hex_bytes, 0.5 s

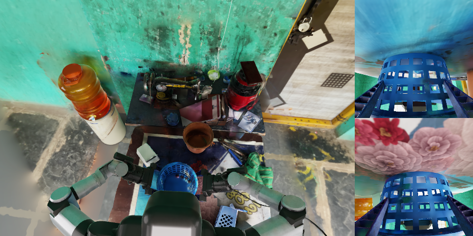R 69 1216 264, -70 71 9, -12 0 -99, 102. L -104 1213 284, 70 70 -9, 12 0 99, 103. Camera 1274, -1 87 50, 100 1 0

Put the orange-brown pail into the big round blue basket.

8147DD6548018077F600986083F63F8368A589C007
